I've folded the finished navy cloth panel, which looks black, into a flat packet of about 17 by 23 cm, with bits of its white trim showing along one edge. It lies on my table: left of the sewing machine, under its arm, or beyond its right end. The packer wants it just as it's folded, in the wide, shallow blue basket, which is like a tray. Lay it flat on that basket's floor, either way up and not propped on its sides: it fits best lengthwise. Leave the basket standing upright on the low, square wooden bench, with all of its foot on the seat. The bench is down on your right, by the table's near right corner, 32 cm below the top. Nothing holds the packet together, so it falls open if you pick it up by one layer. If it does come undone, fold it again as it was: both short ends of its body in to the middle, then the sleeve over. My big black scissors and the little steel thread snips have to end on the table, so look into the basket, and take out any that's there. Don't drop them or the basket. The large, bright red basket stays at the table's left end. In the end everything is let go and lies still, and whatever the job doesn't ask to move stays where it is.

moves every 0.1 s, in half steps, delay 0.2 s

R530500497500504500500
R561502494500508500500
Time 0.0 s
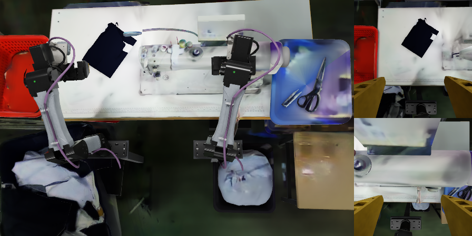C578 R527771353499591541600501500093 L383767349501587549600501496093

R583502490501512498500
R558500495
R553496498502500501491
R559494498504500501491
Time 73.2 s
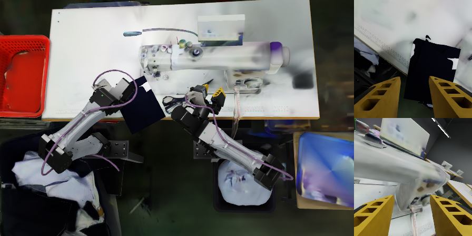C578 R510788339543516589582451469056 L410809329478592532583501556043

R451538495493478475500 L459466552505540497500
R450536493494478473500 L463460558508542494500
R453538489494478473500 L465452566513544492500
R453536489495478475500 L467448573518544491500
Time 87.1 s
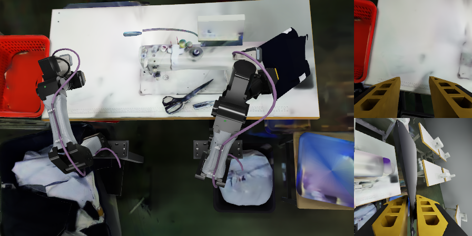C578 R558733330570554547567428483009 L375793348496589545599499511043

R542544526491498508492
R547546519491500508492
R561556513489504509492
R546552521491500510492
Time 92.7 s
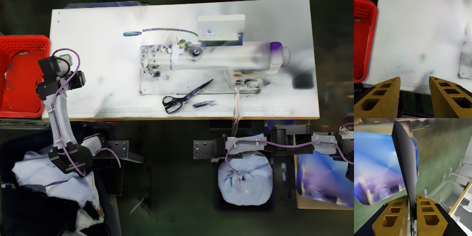C578 R657850269556580478577440481009 L375793348496589545599499511043

R533556483505488491492
R533546489507486492492
R533540494505486489492
R526540496507486492492
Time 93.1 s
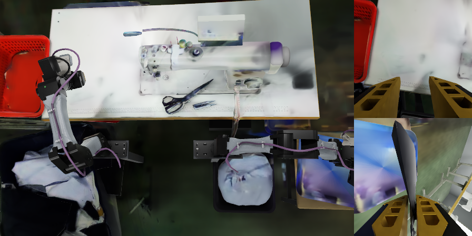C578 R662858264559577477575437482009 L375793348496589545599499511043

R520538498506488494492
R516536501508488496492
R516532503508488496492
R513530504508486496492
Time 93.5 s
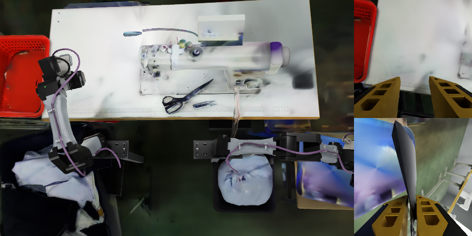C578 R665862261562575477573435482009 L375793348496589545599499511043

R513532504507486498492
R511536504507488498492
R509532505507488498492
R503530509507488498492
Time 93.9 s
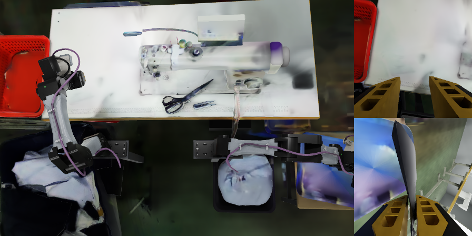C578 R667863260563574477572433483009 L375793348496589545599499511043

R503524511506488500492
R502522513506488500492
R500524513506488500492
R500524513506488500492
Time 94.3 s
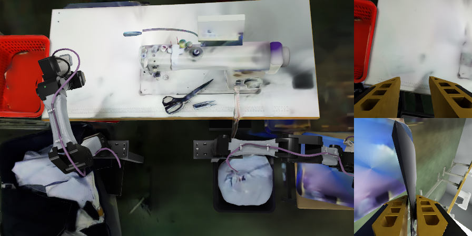C578 R668864259564574477572433483009 L375793348496589545599499511043

R498522512506490502492
R497516510506492502492
R498508506504494501492
R501502504
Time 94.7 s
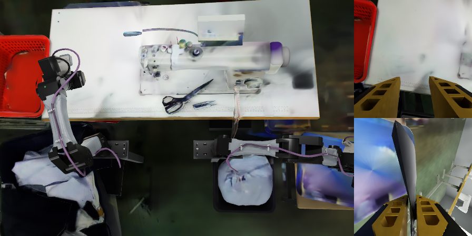C578 R668867260564574481573433484009 L375793348496589545599499511043

hold
hold
hold
hold
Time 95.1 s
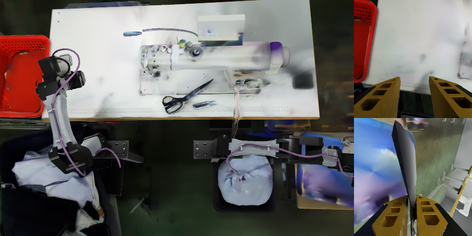C578 R668867261565574483573433485009 L375793348496589545599499511043

hold
R490526497
R484552497
R476574497501502503492
R465588497500500506492
R456584501500500506492
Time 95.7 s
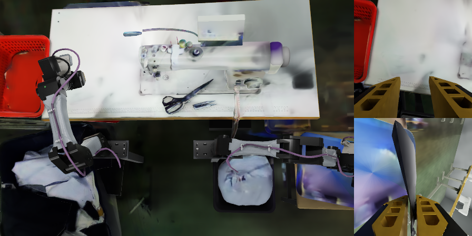C578 R668871261565574483572432485009 L375793348496589545599499511043

R455572503
R454560507
R451556510
R448560511
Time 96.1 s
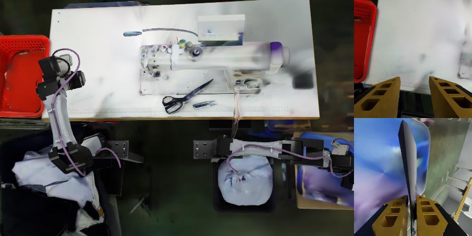C578 R661883261563576483574435485009 L375793348496589545599499511043

R448566511501500503492
R462552509
R467548511
R470544509502500507492
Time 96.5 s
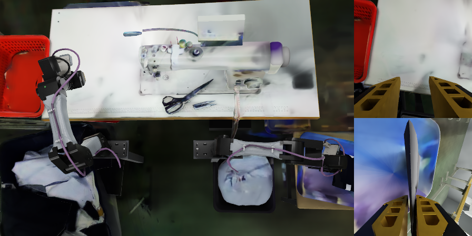C578 R655891262564575483573434485009 L375793348496589545599499511043

R467548511501500509492
R465546510501500509492
R467542511501500509492
R472536510501500509492
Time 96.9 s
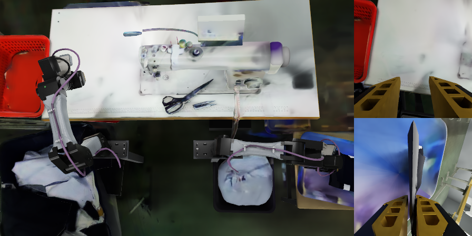C578 R654896262564575483573434485009 L375793348496589545599499511043

R472536510503500511492
R472536510503500511492
R472536510503500511492
R474536509503500511492
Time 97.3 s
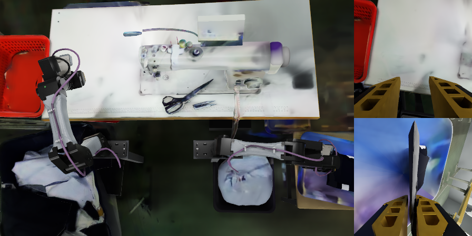C578 R652899262563575483574434485009 L375793348496589545599499511043

R476532509503500511492
R481526509503500511492
R482520509501500509492
R482518509501500509492
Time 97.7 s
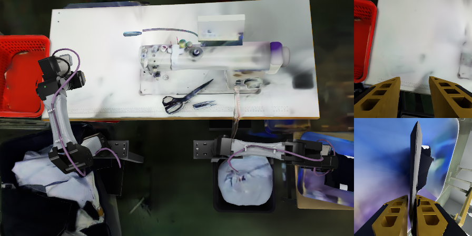C578 R651901262563576483575435485009 L375793348496589545599499511043

R482516509501500509492
R481516507501500509492
R482516505501502509492
R482516505501502509492
R482516503501502509492
R483514501501502509492
R487510500502502507492
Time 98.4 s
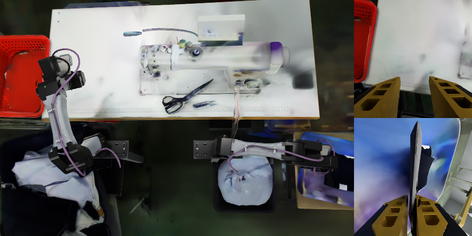C578 R650902262562577483575436485009 L375793348496589545599499511043

R492506500
R496504501
hold
hold
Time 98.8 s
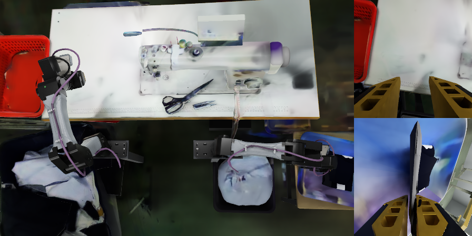C578 R649903263559579484577439484009 L375793348496589545599499511043

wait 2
R498504499500500500514
R494508500499500502507
R489516501500500506515
R491516501500500506507
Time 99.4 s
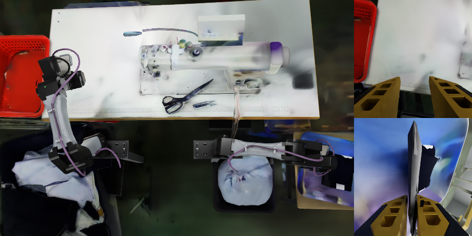C578 R648904263558580484578440483019 L375793348496589545599499511043

R491520501503500511512
R493522502502500513507
R497522503505500518509
R497522503504500520506
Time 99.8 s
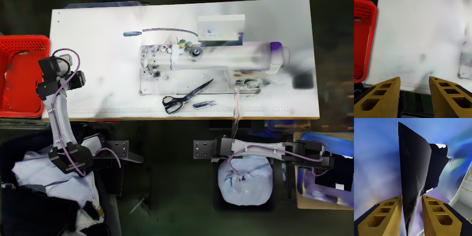C578 R643909263551585485583447482031 L375793348496589545599499511043

R497522503507500525506
R494524505508500530500
R492518506508498530500
R487512507508498528500
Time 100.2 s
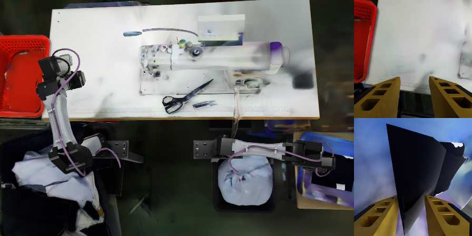C578 R642914264540590486588458481039 L375793348496589545599499511043

R486498506507498523500
R489486507507498517500
R496462507506498508500
R507436504
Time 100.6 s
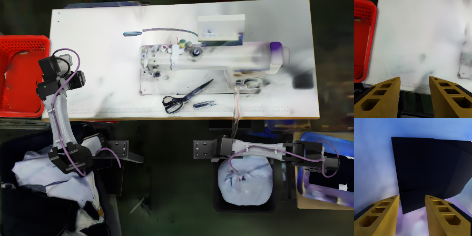C578 R639915264529595487593469480039 L375793348496589545599499511043

R515400505504498493500
R522372503504498489500
R535340503502498480500
R546366502500498479500
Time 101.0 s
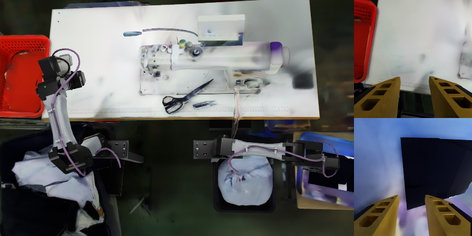C578 R635910264525596488594473480039 L375793348496589545599499511043

R546356502500498475500
R540346500498498472500
R530326499499498470500
R543350497499498470500
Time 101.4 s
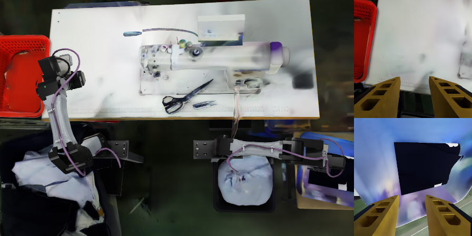C578 R636894264530595488593468480039 L375793348496589545599499511043

R549390497498498474500
R536436499499498483500
R523462501499498489500
R521462500499498489500
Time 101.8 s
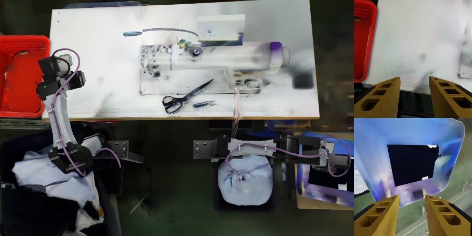C578 R640880264538592487590460480039 L375793348496589545599499511043

R521464500499498489500
R521464498499498489500
R519466500501498490500
R519470500500498492500
R513480500500498494500
R506494502
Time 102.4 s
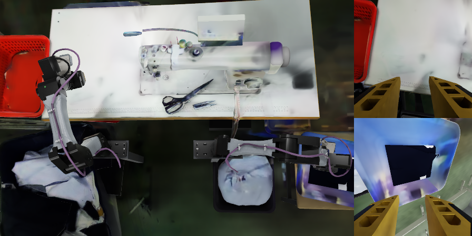C578 R641877264540590486588458480039 L375793348496589545599499511043

hold
hold
hold
hold
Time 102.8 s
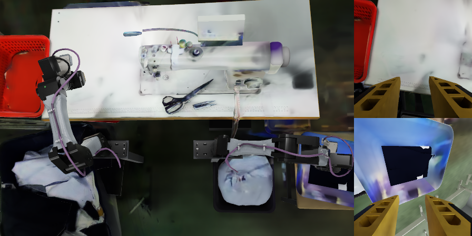C578 R642876264542590487588456481039 L375793348496589545599499511043

hold
hold
hold
hold
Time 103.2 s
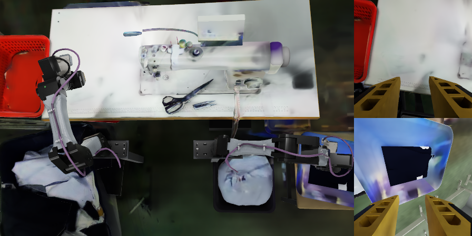C578 R642876264542590487588456481039 L375793348496589545599499511043

hold
hold
hold
hold
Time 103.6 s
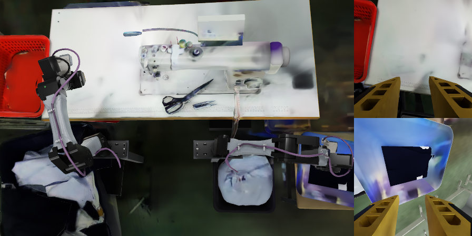C578 R642876264542590487588456481039 L375793348496589545599499511043

hold
hold
hold
hold
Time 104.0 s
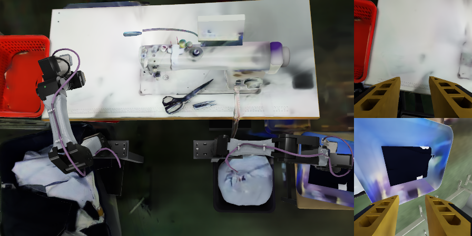C578 R642876264542590487588456481039 L375793348496589545599499511043

done
